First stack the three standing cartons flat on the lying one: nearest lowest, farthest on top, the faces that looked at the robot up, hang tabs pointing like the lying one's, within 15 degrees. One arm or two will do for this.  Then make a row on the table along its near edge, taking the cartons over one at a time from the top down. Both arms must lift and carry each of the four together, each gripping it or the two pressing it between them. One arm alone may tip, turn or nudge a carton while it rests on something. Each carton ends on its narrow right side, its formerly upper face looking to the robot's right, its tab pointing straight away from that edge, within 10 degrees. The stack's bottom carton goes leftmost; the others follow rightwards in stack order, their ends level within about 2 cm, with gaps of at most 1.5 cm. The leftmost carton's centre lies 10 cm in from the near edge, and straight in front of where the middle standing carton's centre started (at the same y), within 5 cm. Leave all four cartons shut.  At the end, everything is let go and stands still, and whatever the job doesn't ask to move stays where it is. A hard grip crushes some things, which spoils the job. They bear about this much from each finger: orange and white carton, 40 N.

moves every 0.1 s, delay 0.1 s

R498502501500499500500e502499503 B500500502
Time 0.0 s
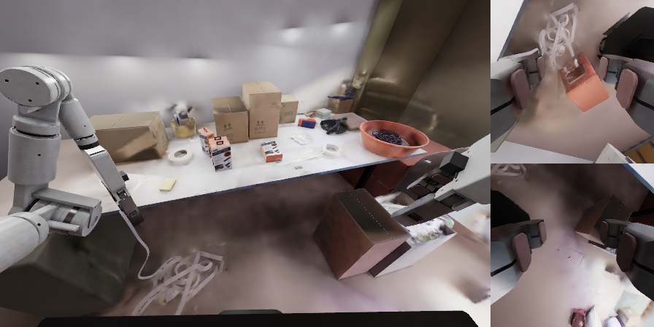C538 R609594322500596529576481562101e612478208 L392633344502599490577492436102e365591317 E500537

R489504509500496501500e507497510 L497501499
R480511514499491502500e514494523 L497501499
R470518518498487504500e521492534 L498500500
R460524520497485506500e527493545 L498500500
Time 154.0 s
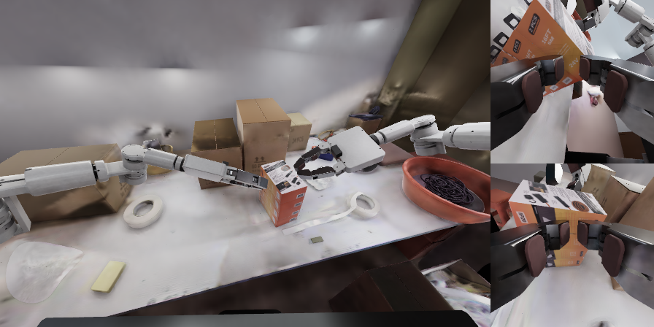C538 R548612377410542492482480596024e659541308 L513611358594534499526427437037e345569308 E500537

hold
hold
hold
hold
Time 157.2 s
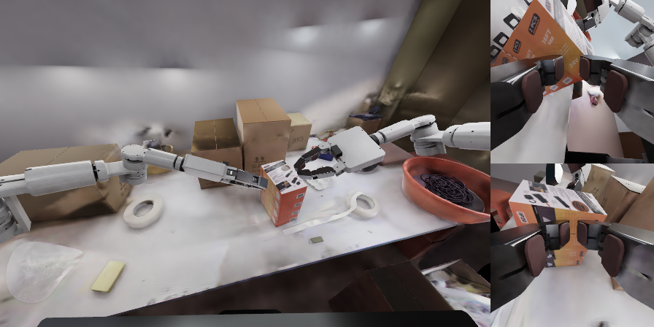C538 R548612377410542492482480596024e659541308 L513611358594534499526427437037e345569308 E500537

hold
hold
hold
hold
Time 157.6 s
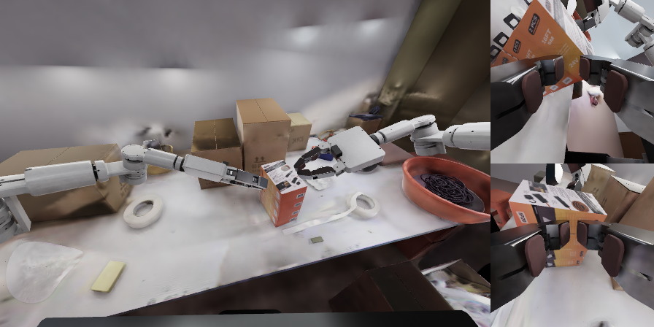C538 R548612377410542492482480596023e659541308 L513611358594534499526427437037e345569308 E500537

hold
hold
hold
hold
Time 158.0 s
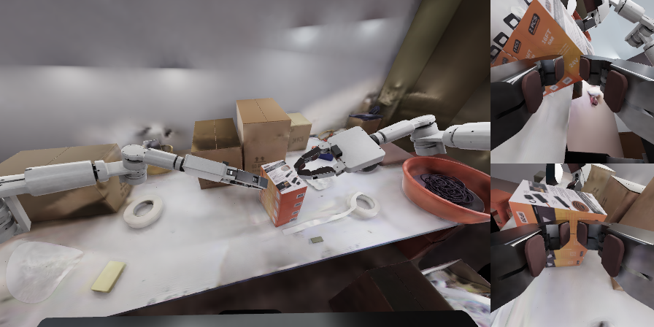C538 R548612377410542492482480596023e659541308 L513611358594534499526427437037e345569308 E500537

hold
hold
hold
hold
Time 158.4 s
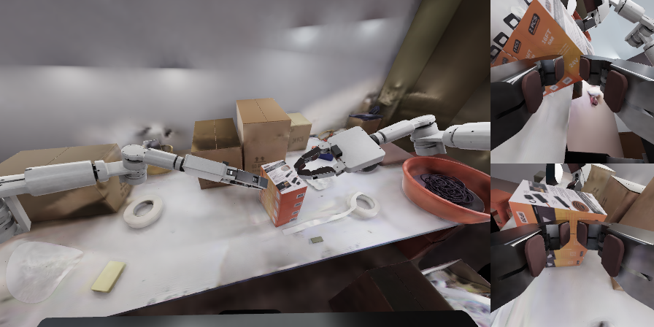C538 R548612377410542492482480596023e659541308 L513611358594534499526427437037e345569308 E500537

hold
hold
hold
hold
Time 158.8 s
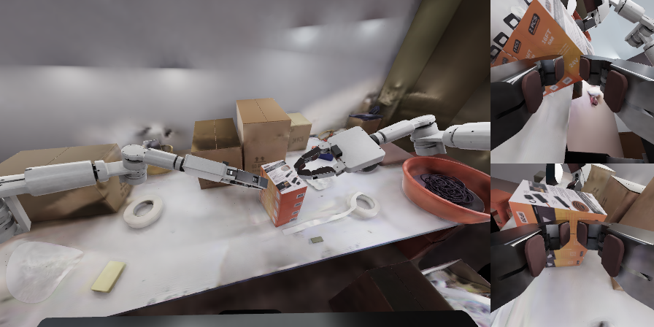C538 R548612377410542492482480596023e659541308 L513611358594534499526427437037e345569308 E500537

hold
hold
hold
hold
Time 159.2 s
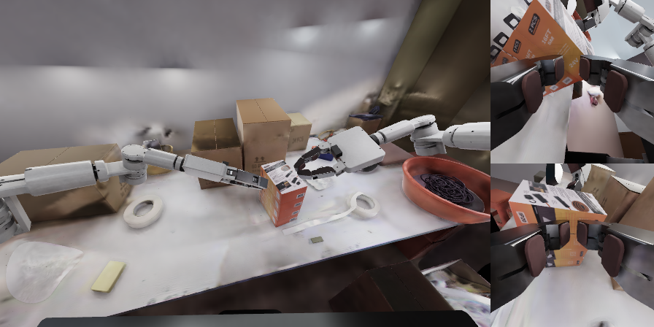C538 R548612377410542492482480596023e659541308 L513611358594534499526427437037e345569308 E500537

hold
hold
hold
hold
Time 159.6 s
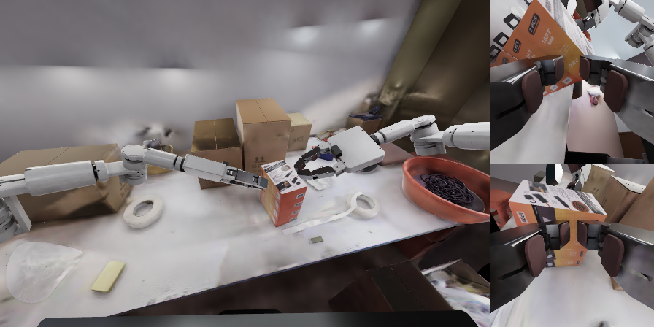C538 R548612377410542492482480596023e659541308 L513611358594534499526427437037e345569308 E500537

hold
hold
hold
hold
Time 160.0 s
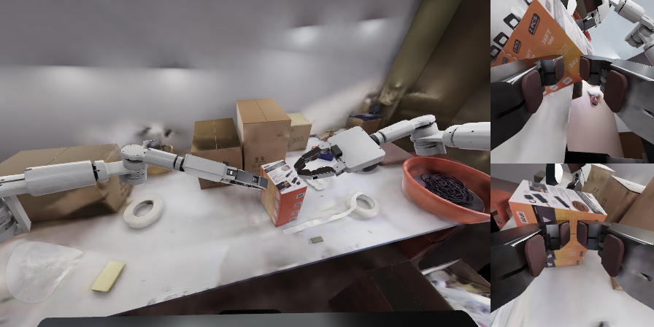C538 R548612377410542492482480596024e659541308 L513611358594534499526427437037e345569308 E500537

hold
hold
R501496502500501499500 L497499504503502501500
R502493503499502498500 L493496508507503502500
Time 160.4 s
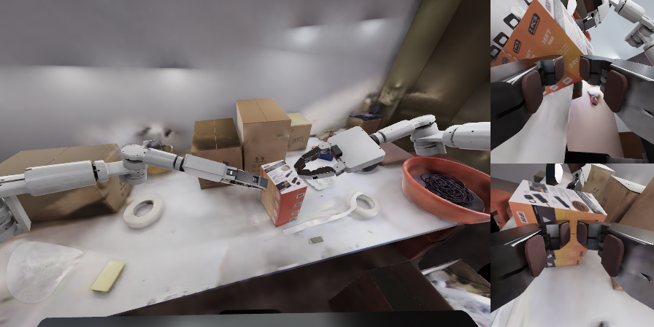C538 R548611377410543492482480596024e659540308 L513611358594534498525427437037e345568308 E500537

R501491504498503498500 L491495511508502502500
R502491504498503498500 L491495510508502502500
R501491503499503498505 L491495510508502502500
R500491503499504498506 L491495511508502503500
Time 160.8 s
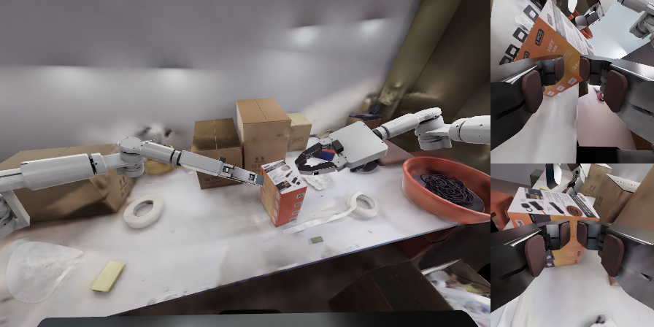C538 R549607379411545495486483597026e659537306 L509609361593537499525435428037e345565308 E500537

R500491503498503498500 L491495511507502503500
R500491503498503498500 L491494510507503502500
R499492503499504498506 L491495510508503502500
R498492502499504498500 L491495511508502502500
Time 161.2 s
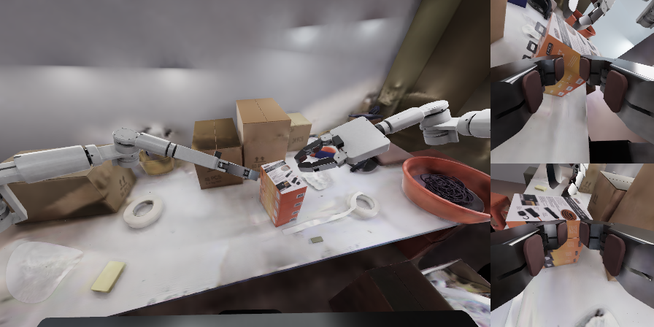C538 R549604380412548499491486599031e660532303 L504607366591540500525445420037e345562308 E500537

R498493501498504498500 L491495510508502502500
R498493502498503498500 L491496510507502502500
R497494502499503498500 L491495510507502502505
R496495502499504498500 L491495510508503502505
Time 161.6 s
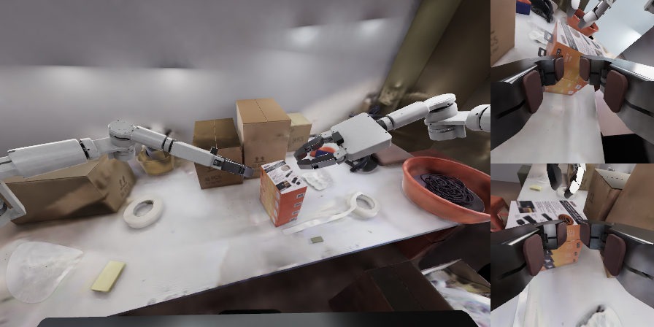C538 R548601381414551503496488599031e661528300 L500605370590543502524455414039e345559308 E500537

R495494500499504498500 L491495510508503502500
R496494501499504498506 L491495510508502502500
R495495501499504498500 L491494510508502502500
R494495500499504498500 L491494510507502502505
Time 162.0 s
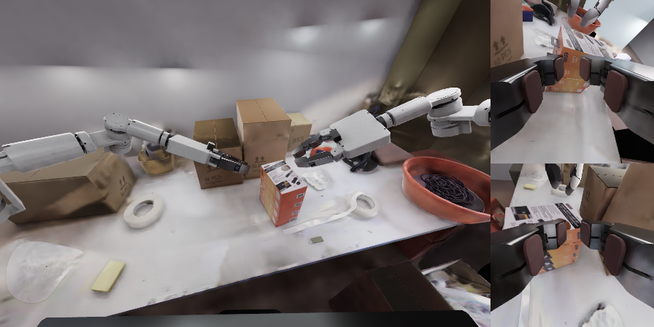C538 R546599382416554507502490599033e662524297 L497603374589546503521466408038e345557308 E500537

R494496500499504498505 L491495510507502502505
R494496501499504498500 L491495510508502502500
R494496500499504498500 L491494511508502503500
R493497499499504498505 L492495510507503503500
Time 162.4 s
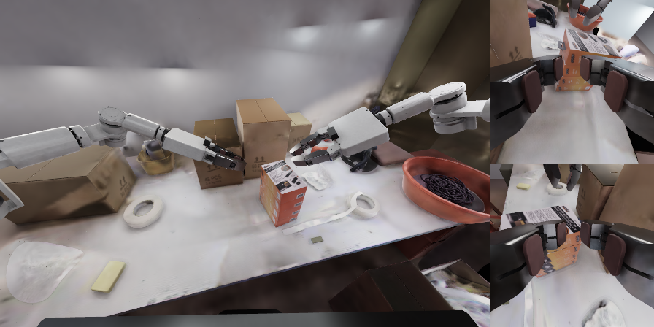C538 R544598382418556511508492599036e662520294 L493601378587549506519477404038e345555308 E500537

R492497500499505498500 L491494510508503502507
R492497500499504499500 L491495510508502502500
R492498499499504499505 L491495510507502502500
R492498499499505498500 L491495510507502502500
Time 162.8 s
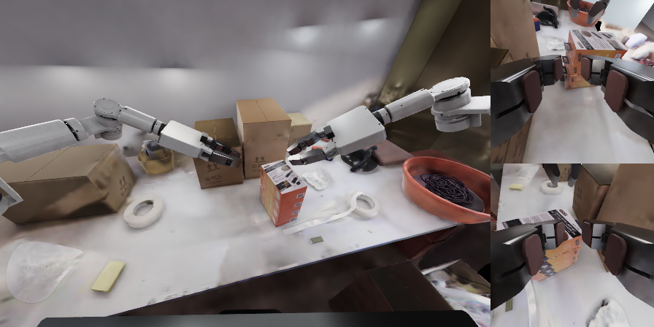C538 R541597382420558516515493599040e662516291 L489599382586551508516489402040e346553308 E500537

R492498499499504498500 L491494510508502502505
R491498499499504498500 L492494509508503502505
R491499499499504498500 L491495510507503502500
R491498498499504498500 L491495510507502503500
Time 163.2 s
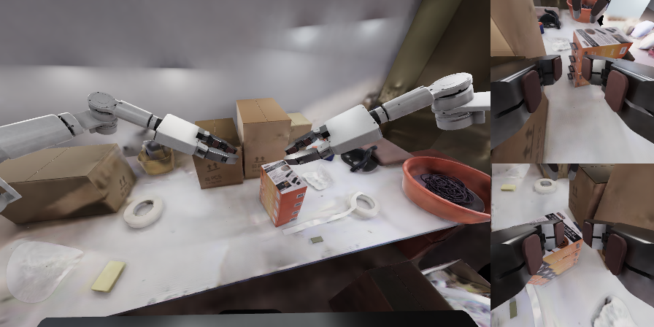C538 R537596382424561521522494597041e661512289 L485597386584553511512501401042e346551308 E500537

R491499499499505498500 L491494510508502503500
R490499499499504499500 L492494510508502502507
R490499498499504499505 L491495510507502502500
R491499499499504498505 L491495510507502502500
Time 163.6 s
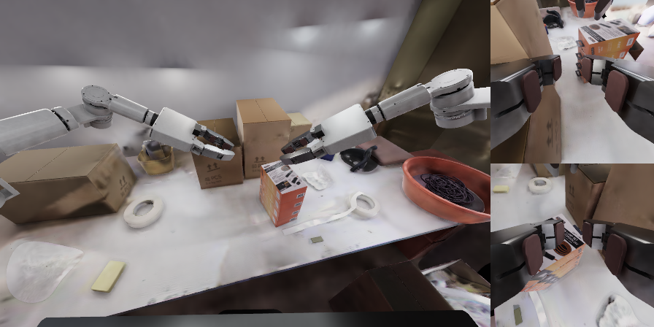C538 R534596382427563525529495596043e658508287 L481595390582555514508513401044e346549308 E500537

R490499499499504498500 L491495510508502502500
R490499499499505498500 L491495509507503502505
R490499498499504498500 L491495510507503502500
R490500498500504498500 L491495511508502502500
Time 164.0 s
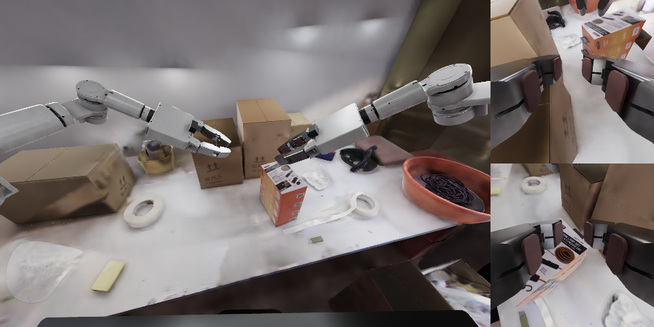C538 R530596382430566529535496594045e654503286 L477593394581556517504524403046e346548308 E500537

R490500499499505498500 L491496510507502503500
R490500498499504498500 L491496510507502503500
R490499499500504498500 L491495510508502502507
R491499499499504498500 L491495510508503502500
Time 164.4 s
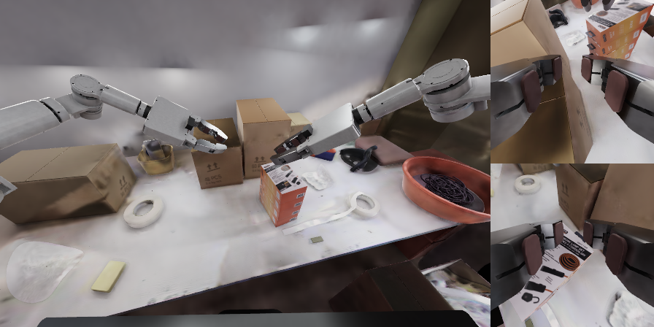C538 R526596382434568533541496591045e649498284 L474592398580557520499535406046e346547307 E500537

R491499499499504498500 L491495510507503502500
R491500499499505498500 L491496510507502502500
R490500498499504498500 L491497510508502502500
R490499499499504498500 L491496510508502502505
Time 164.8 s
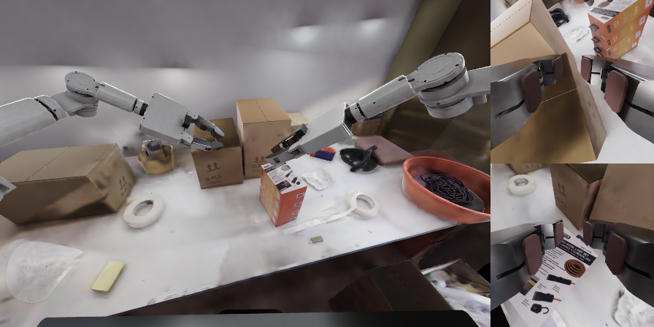C538 R522595381439570536548496588045e642493283 L470590402579557523494545411045e345547307 E500537

R491499500499505498500 L491496510507502502500
R491500499500504497500 L491496510507503503500
R491499499500504497500 L490496511508503503500
R491499499499504498500 L491497511508502502506
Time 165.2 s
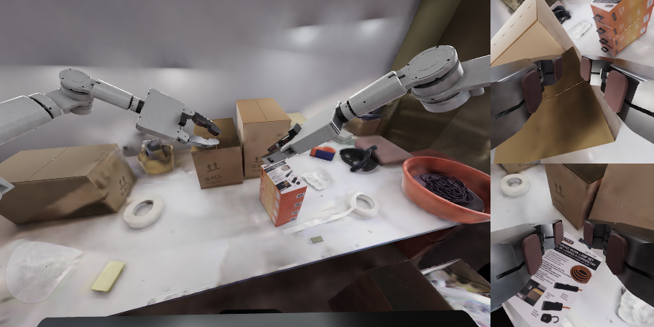C538 R518595381444572539554496584046e633487281 L465588407577557527489555417043e345547307 E500537

R491499499499504498500 L491497510507502502500
R491499500499504498500 L491497509507503502500
R491499500499504498500 L491497511507502502500
R492499500499505498500 L491498511507502502500
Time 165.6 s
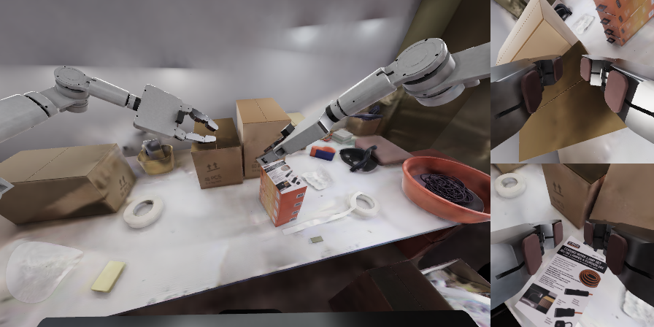C538 R514595380448575541559496581046e624482278 L462586411577557531483563425042e344547306 E500537

R492499499499505498500 L491498510508503502505
R492499499500504498500 L491498510508502502500
R495499500 L494499506504501501500
R495500500499502499500 L494498506503501501500
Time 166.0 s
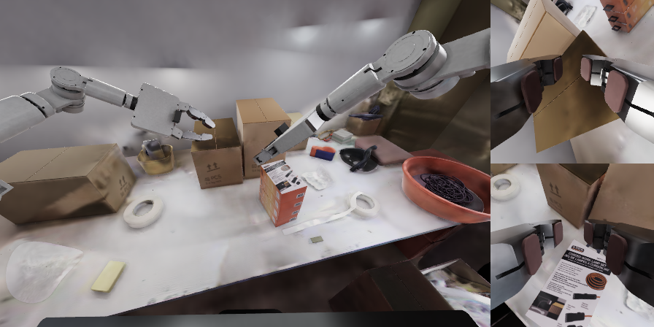C538 R511595380453576544564496577046e614479275 L458586415576556534479571432041e343548306 E500537

R495500500499503499500 L494499508505502502506
R494499500500503498500 L494499507506502502500
R494499500499503498500 L494499506505501501500
R495500500 L495499506504501501500
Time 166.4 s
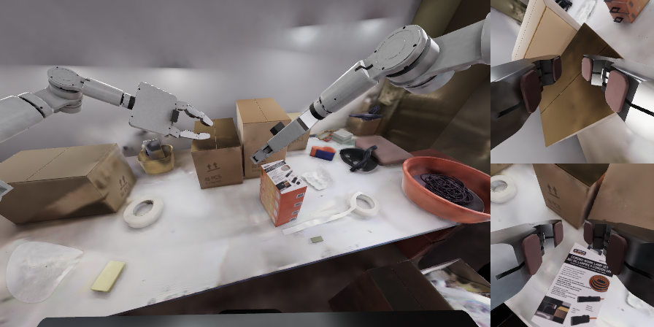C538 R509594380456578545567495574045e608477273 L455585418575555536476575438044e343548306 E500537

R496500500500502499500 L495499506504501501500
R497500499e487498494 L497499504503501501505
R497500500500502499500 L497500503502501501500
R497500500 L497499504503501501500
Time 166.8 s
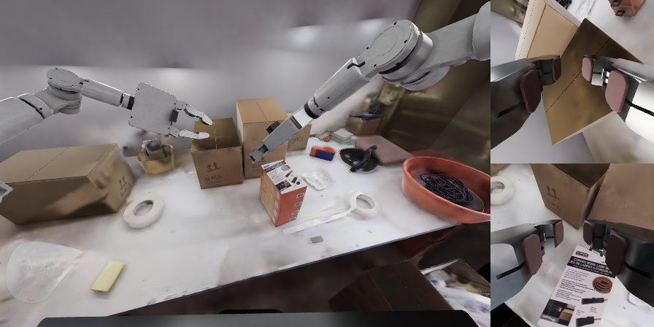C538 R507594380458578546569495572045e602476271 L454585420575554538473577442046e342549305 E500537

R497500500500501499500 L497499504
R497500500 L497500503502501500505
R497500500500502499500 L498500503503501500500
R498500500 L498500503
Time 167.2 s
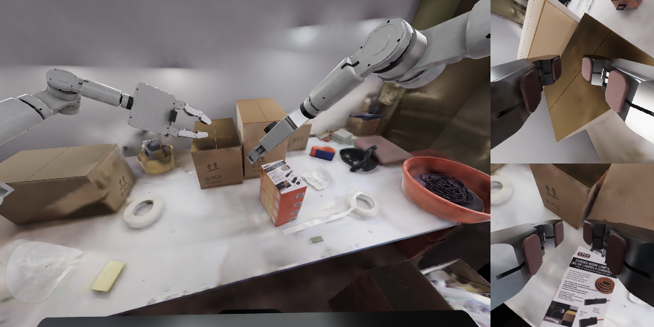C538 R506594380460579547571494570045e598476269 L453585421575553539472579446047e342550305 E500537

R498500500e497500500 L497500503502500501500e500496499
R498500500499501500500 L498500502502501501505e500496499
R498500500 L498501501501501501505
L499500502
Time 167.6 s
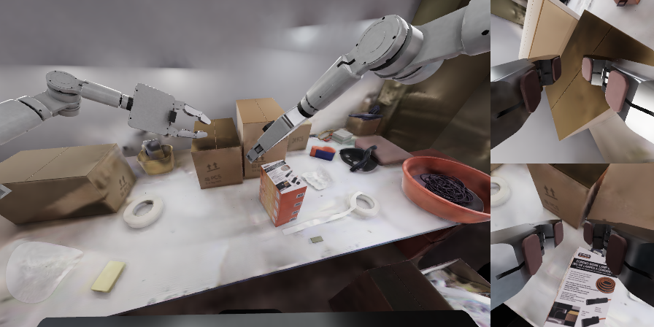C538 R506593381461579547572494569046e596476268 L452585422575553540471580448047e342550305 E500537

R499500499 L499499502501500500500
R498500500500501499500 L498499502502501500500
R498500500 L498500502502501501505
R498500500 L499500502
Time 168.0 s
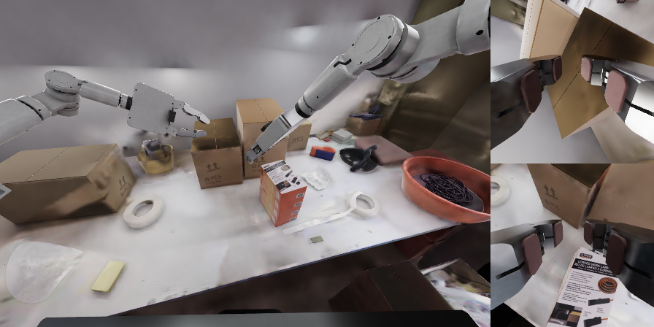C538 R505594380462580547573494569046e594476268 L451585423575553540470581450046e342550305 E500537

R499500500500501500500 L499500502
R499500500 L498499502501500500500
R498500500500501500500 L498500502502500500500
R498500499 L499500501502501500506
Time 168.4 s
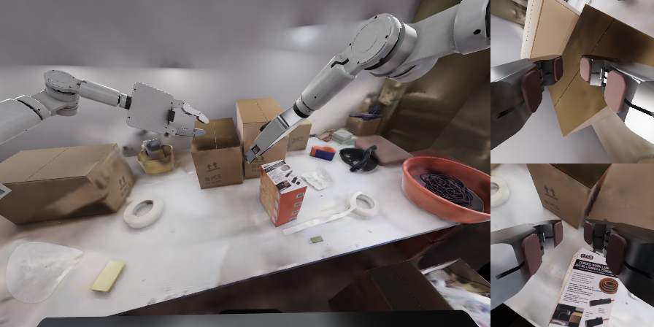C538 R504594380463580547573494568046e593476267 L450584424575552541470582451043e342550305 E500537

L499500501
hold
hold
L500500500500500501505
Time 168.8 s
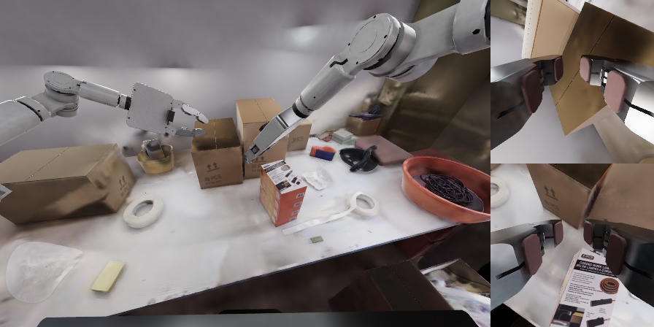C538 R504594380463580548574494568045e592476267 L449584425575552541469582453042e342550305 E500537

hold
hold
hold
hold
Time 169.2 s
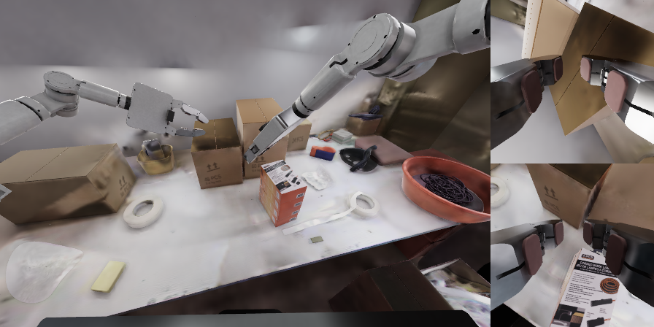C538 R504594380463580548574494567045e592476267 L449584425575552541469582453041e342550305 E500537

L500500500500500500506
hold
hold
hold
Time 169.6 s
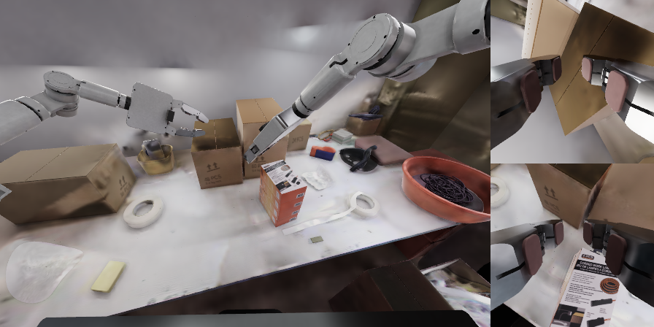C538 R504594380463580548574494567045e592476267 L449584425575552541469582453044e342550305 E500537

hold
L500501500500500500505
hold
hold
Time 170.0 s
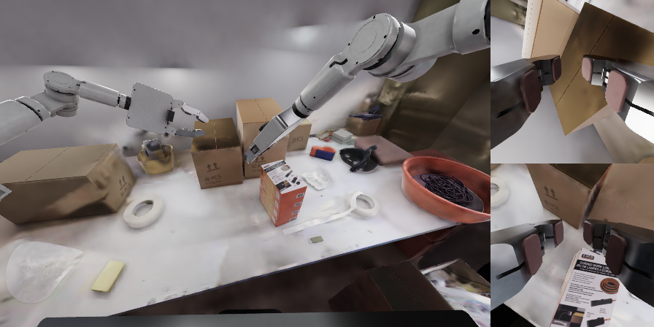C538 R504594380463580548574494567046e592476267 L449584425575552541469582453046e342550305 E500537

hold
L500500500500500500505
hold
hold
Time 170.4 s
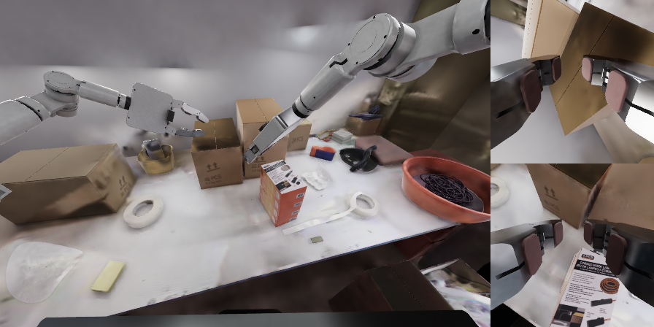C538 R504594380463580548574494567046e592476267 L449584425575552541469582453047e342550305 E500537

hold
hold
L500500500500500500506
hold
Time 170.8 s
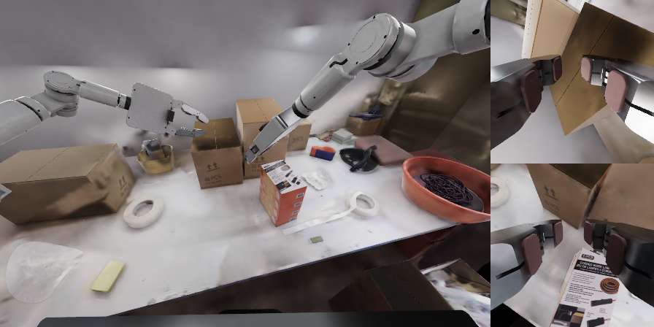C538 R504594380463580548574494567046e592476267 L449584425575552541469582453046e342550305 E500537

hold
hold
hold
L500500500500500500505
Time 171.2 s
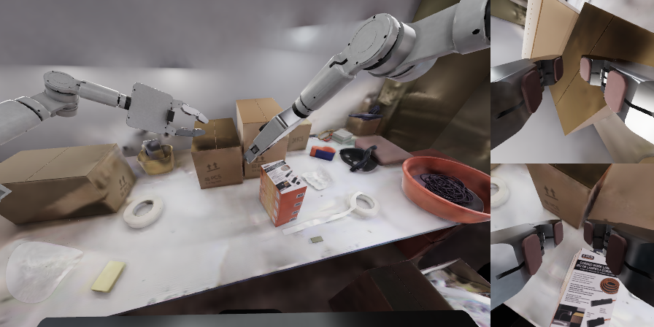C538 R504594380463580548574494567045e592476267 L449584425575552541469582453043e342550305 E500537

hold
hold
hold
hold
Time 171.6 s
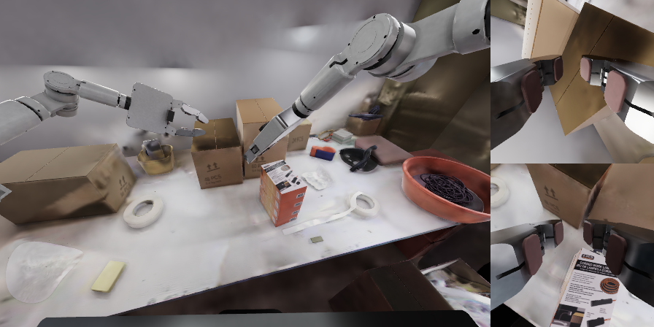C538 R504594380463580548574494567045e592476267 L449584425575552541469582453041e342550305 E500537

L500500500500500500505
hold
hold
hold
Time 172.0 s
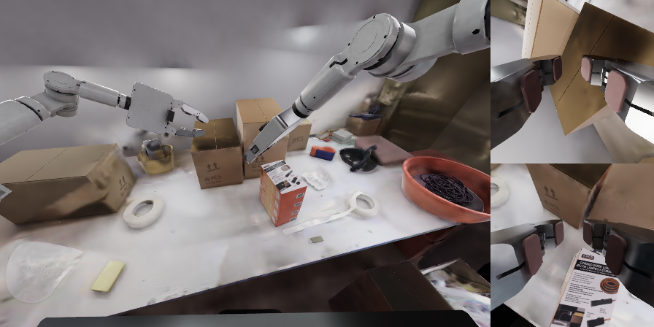C538 R504594380463580548574494567045e592476267 L449584425575552541469582453042e342550305 E500537

L500500500500500500505
hold
hold
hold
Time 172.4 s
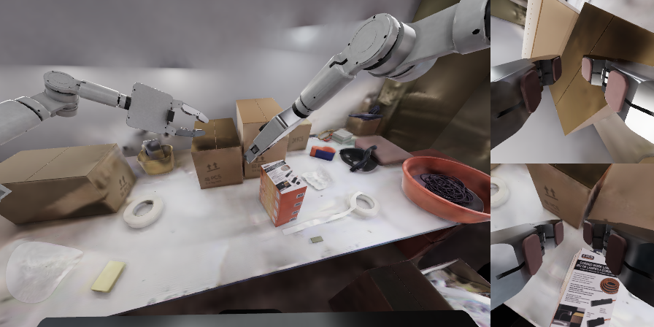C538 R504594380463580548574494567046e592476267 L449584425575552541469582453044e342550305 E500537

hold
L500500500500500500506
hold
hold
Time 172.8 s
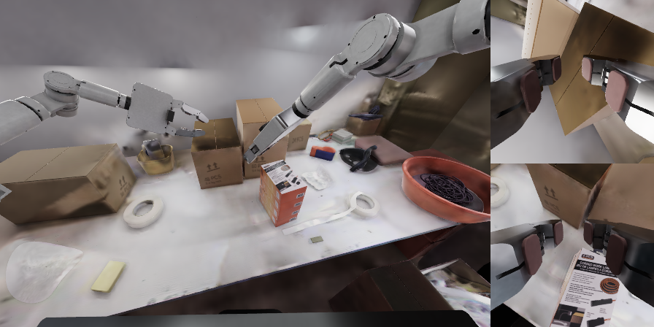C538 R504594380463580548574494567046e592476267 L449584425575552541469582453046e342550305 E500537

B496501495
B491501490
L500500500500500500505 B486502485
B482503483
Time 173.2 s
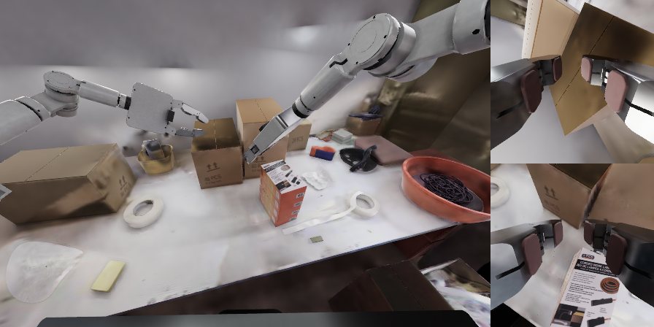C538 R504594380463580548574494567046e592476266 L450584424575552541469582453046e342550305 E500537

B480503480
B480504478
B480504478
L500500500500500500506 B480504478
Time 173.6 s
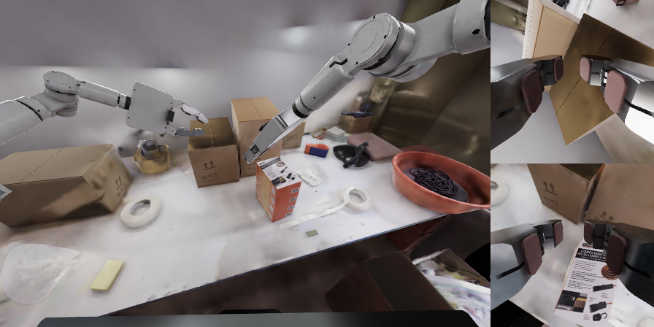C538 R504592380463580548574494567046e592474266 L450583425575552541469582453043e342549306 E500537

B480504478
B480504478
B480504478
L500500500500500500505 B480504478
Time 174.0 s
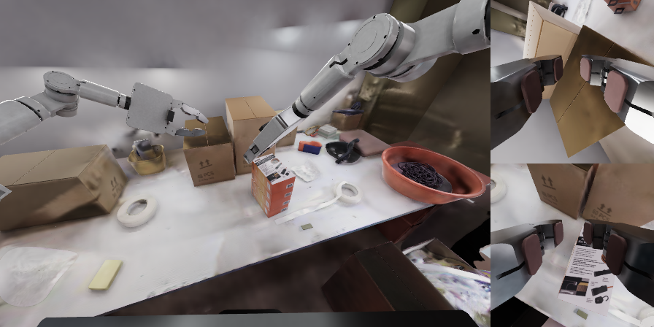C538 R505593380463580548574494567045e593475266 L450583424575552541469582453042e343549305 E500537

B480504478
B480504478
B481503478
B481503478
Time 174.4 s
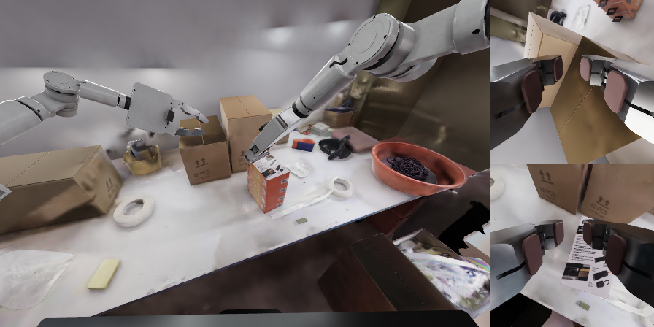C538 R505593380463580548573494568045e593475267 L450584424575552541469582452042e343550305 E500537

B481503478
B480504477
B480504477
B480504478
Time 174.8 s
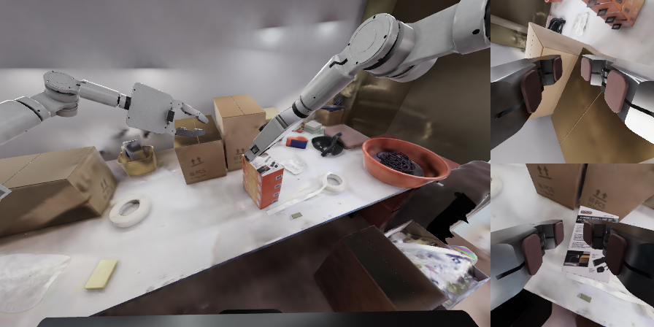C538 R508595376464580548574494567045e595477261 L454586421575552540468582453042e345552302 E500537

L500500500500500500505 B480504478
B480504478
B480504478
B480504478
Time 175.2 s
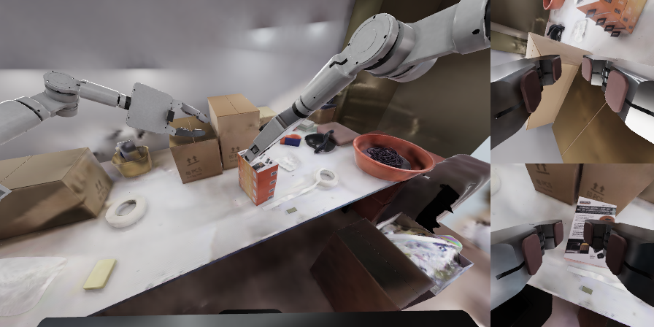C538 R506593380463580548574494567046e594475266 L452584424575552541469582453044e344549305 E500537

B480503478
L500500500500500500505 B480503478
B480503478
B480504478
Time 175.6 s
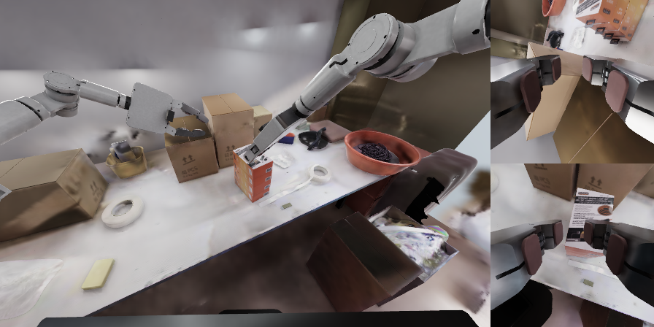C538 R503590380464580548575494566046e589472266 L449581426575552540468582453046e340547308 E500537

B480504477
L500500500500500500505 B480504478
B480504478
B480503478
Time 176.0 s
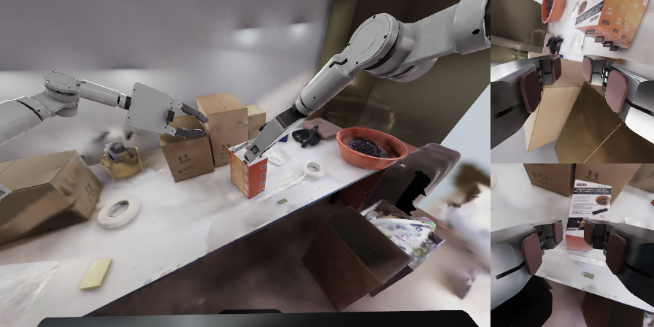C539 R506595377464580548574494567046e593476263 L452585422575552540468582453047e344551304 E500537

B480503478
B480503478
L500500500500500500506 B480504478
B480504478
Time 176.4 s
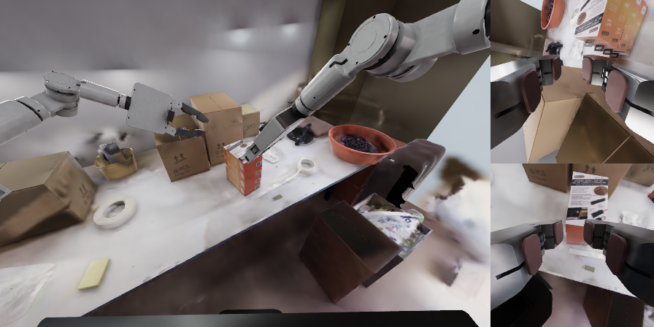C539 R507594379463580548574494567045e594476266 L452585424575552541469582453047e344551305 E500537

B480504478
B480503478
L500500500500500500506 B485502483
B490502488
